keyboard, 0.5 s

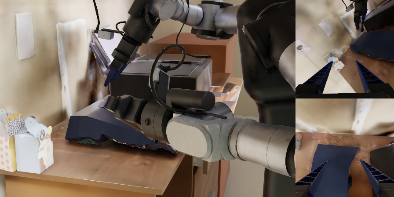R -117 264 1313, -55 83 11, 19 0 98, 103. L -78 269 955, -59 8 80, 69 56 46, 78. Camera 424, 0 24 97, 100 0 0

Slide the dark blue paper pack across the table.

R> a7 f4 s3 e1 L> d26 r2 w13 k1 e5 j4 x1
